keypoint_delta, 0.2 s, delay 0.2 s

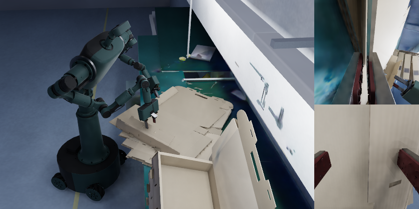R -41 1166 1490, 11 99 -9, -61 0 -79, 65. L 4 1224 1891, 43 49 -76, 41 -86 -32, 4. Camera 1277, 0 56 83, 100 0 0

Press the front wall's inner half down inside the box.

R501482492502500505495501498 L500500500498504501502496499
